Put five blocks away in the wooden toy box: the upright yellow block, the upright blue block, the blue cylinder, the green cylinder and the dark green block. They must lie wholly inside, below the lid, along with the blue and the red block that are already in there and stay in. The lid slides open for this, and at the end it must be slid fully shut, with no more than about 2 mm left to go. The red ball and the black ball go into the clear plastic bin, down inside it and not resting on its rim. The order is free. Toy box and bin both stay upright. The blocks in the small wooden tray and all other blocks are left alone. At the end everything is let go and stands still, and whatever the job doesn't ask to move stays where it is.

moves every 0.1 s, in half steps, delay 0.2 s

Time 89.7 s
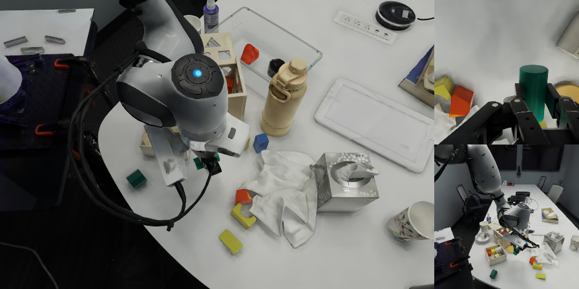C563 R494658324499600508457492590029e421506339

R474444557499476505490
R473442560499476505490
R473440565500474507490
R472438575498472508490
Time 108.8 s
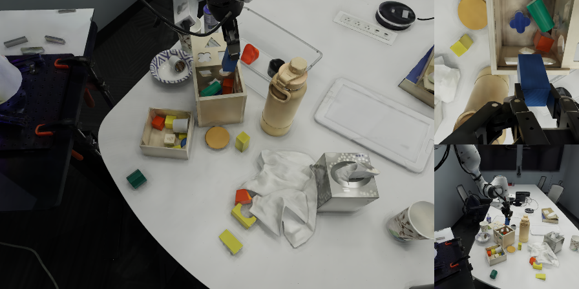C563 R510627381518598499486504599029e409491373

R508502505
R509498504
R509496504
R509498504
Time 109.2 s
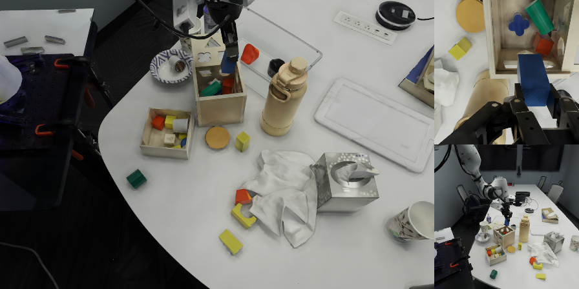C563 R510629381518598498487504599029e410491373

R508498502
R507498500
R505500501
hold
hold
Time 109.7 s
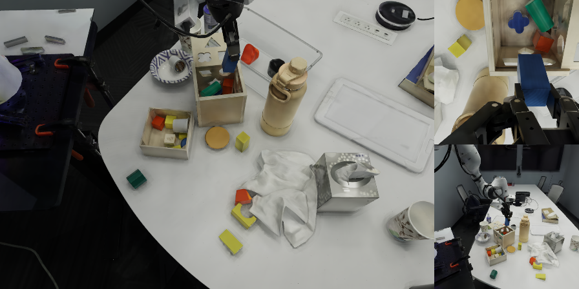C563 R511628381519598498486504599029e410491373

hold
hold
hold
hold
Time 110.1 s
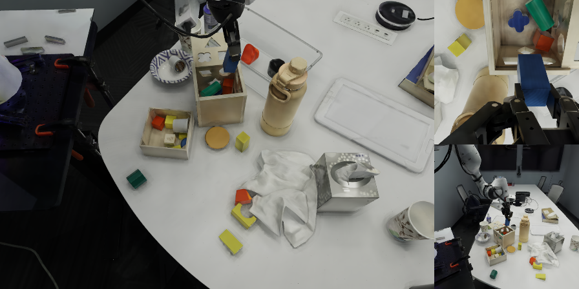C563 R511629381519598498486504599029e410492373

hold
R505520501499498487490
R513542502498498473490
R508572502496498470490
R498596501496498474490
R494582501498498480490
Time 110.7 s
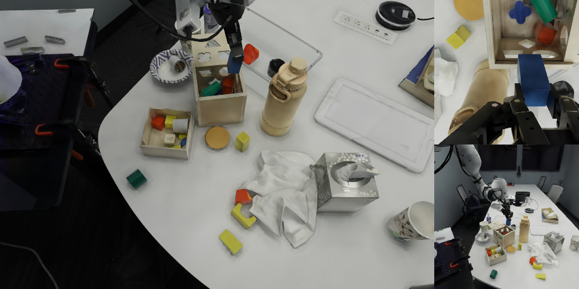C563 R514631382526597498486506599029e412493375

R497582499498498489490
R499580498500500493490
R502578499
R505578501
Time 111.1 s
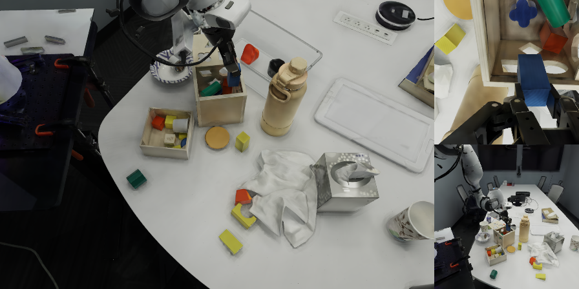C563 R513645382534594497485508599029e419501379

R508572502
R509564504
R510548506
R509538507
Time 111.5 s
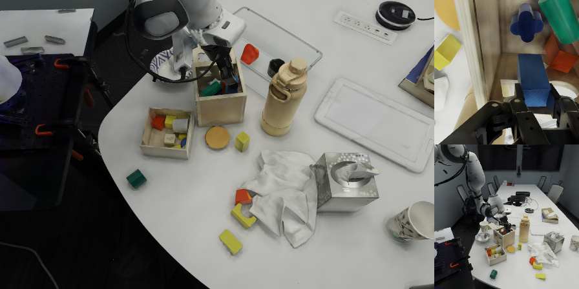C563 R512656381535594496486509599029e424509380

R507530508
R505526509
R505524509
R505522509
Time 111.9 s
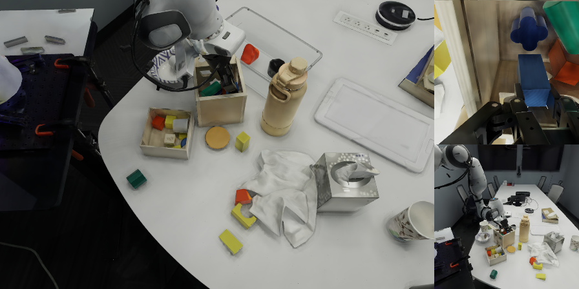C563 R513662381535594496486510598029e428514382

R504516507
R497510506
R490506506
R490502506
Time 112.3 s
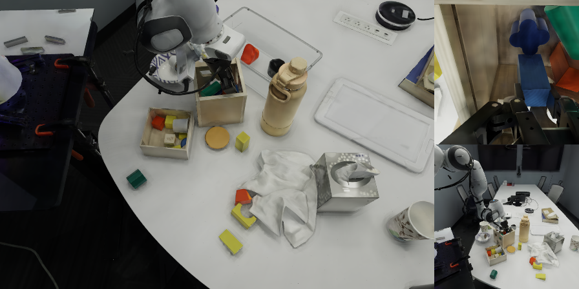C563 R513665381535594495485510598029e429516382

R492500507
R492498507504500500514
R492498507504500500509
R492498507504500500509
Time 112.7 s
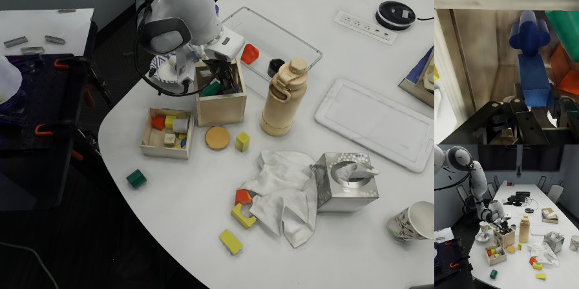C563 R513665381535593495485510598029e429517382

R492498507
R492498502
R493498500
R493498500
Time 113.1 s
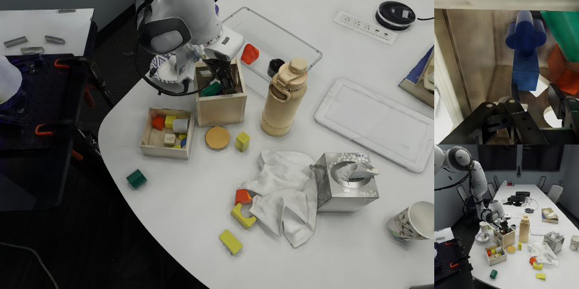C563 R513665381535593496485510598038e429517382

R494496501
R497494502
R497494502
R498494501
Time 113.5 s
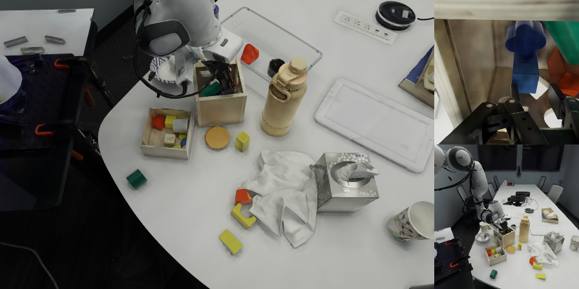C563 R512666381536593497485508599038e430517380

R498496501
hold
hold
hold
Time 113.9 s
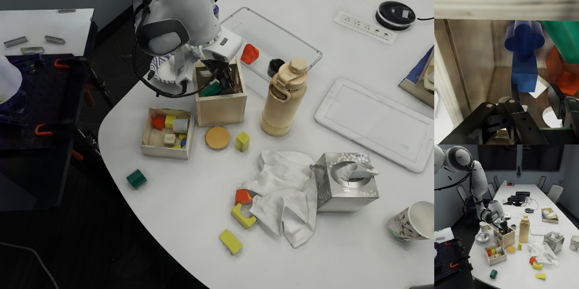C563 R512665381536593497486508599038e429516380

hold
R491486501
R480470502
R479444503
R479422508
R489406486499510503500
R498400462499522510500
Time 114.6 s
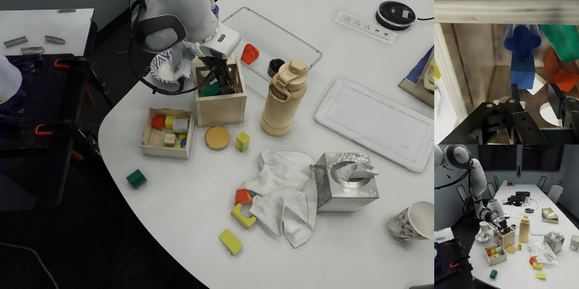C563 R510661382536593498486508599038e427513380

R509414432500534516500
R519432419501542518500
R517458434502534515500
R520476435504536514508
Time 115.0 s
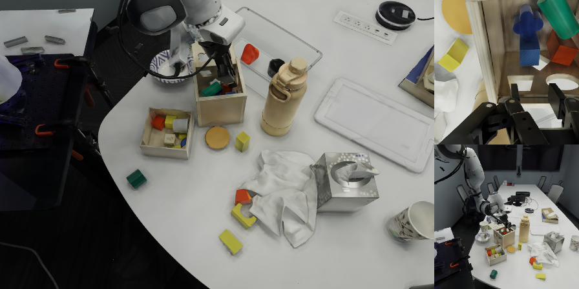C563 R511648377533594495495507600038e421503378

R523488433505540516508
R527496424507546519509
R533498418508550518500
R537512420510552517507
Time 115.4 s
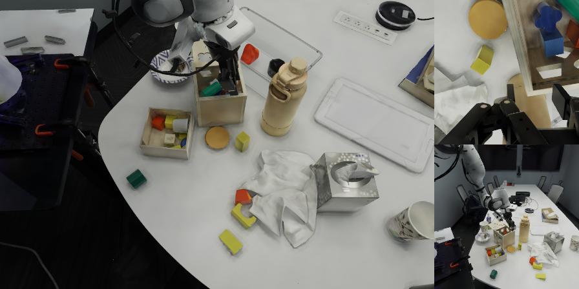C563 R512643366525597491513506599047e419500375

R536528423510552517500
R538556434512550516507
R541578443512550516500
R541594459514546515500
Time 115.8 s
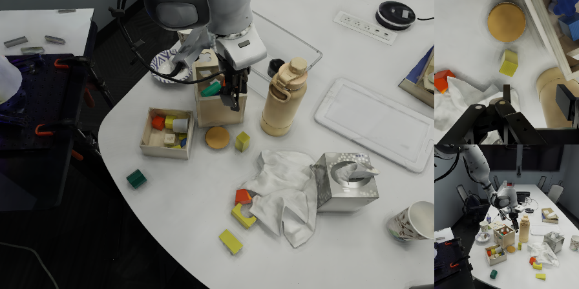C563 R514642354514599491538503593055e421501371

R541598476513542513500
R538592489513536511500
R533572501511524507500
R527560507509518504500
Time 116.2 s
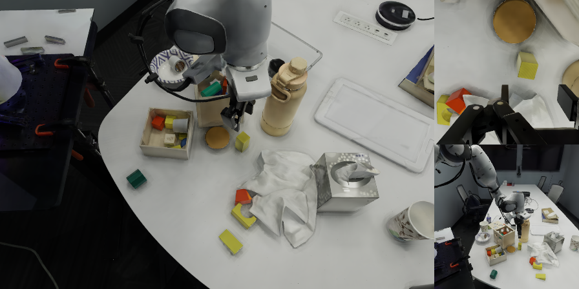C563 R517652345506600493557502582058e427509368

R521550511508516505500
R514544512508514505500
R513542513508512505500
R512538512508510502500
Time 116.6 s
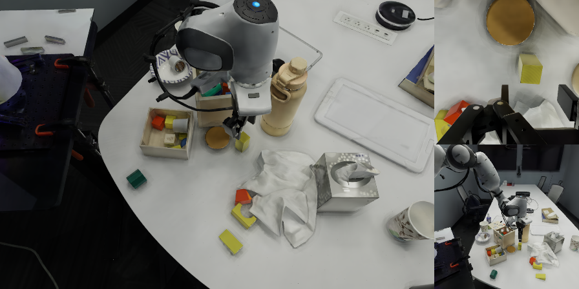C563 R518659344503600495565502576058e431516367

R511538510508510502500
R512536509508510502500
R512536509506508503500
R513532511506508503500
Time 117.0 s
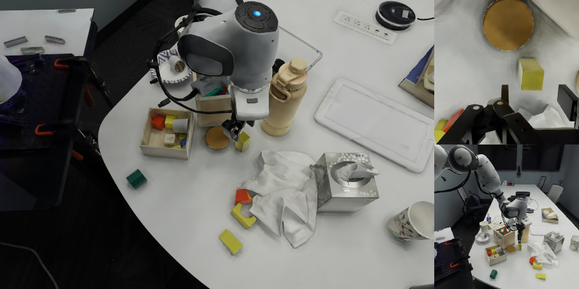C563 R517662344502600497568501573058e432518367

R513528511505506501500
R513522511505504501500
R513518511505504501500
R513518511505502501500
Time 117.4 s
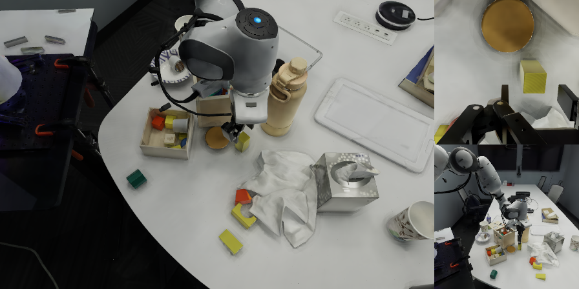C563 R517664344501600497569501572058e433520366

R513518511505502501500
R511516510
R508512505
R504508502
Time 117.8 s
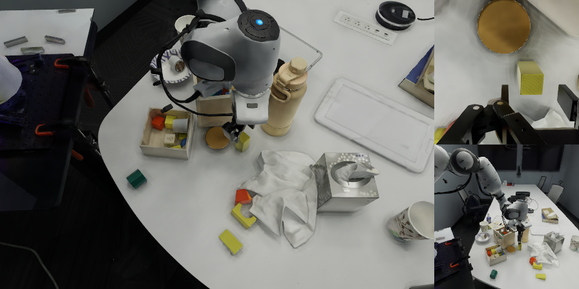C563 R518665345501600498570500571058e434521366

hold
hold
R497496499
R497496499
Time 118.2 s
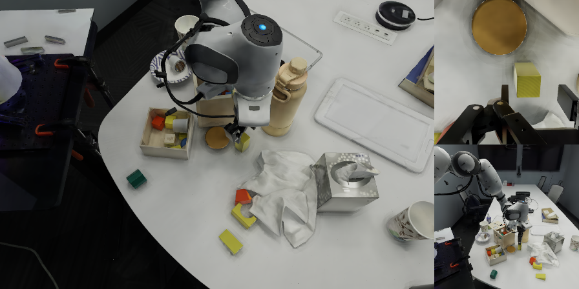C563 R519667346501600499571500570058e435523366

R497496499
R497496499
R497496502
R497496502
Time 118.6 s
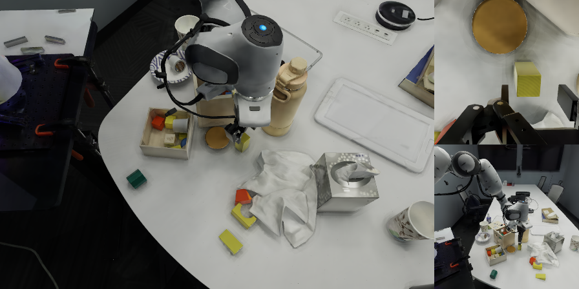C563 R519667345501600499570500571058e435523366

R497496502
R497496502
R503508498
R510522497
R510530497
R510538497
R510540497
R511538496
R510532497
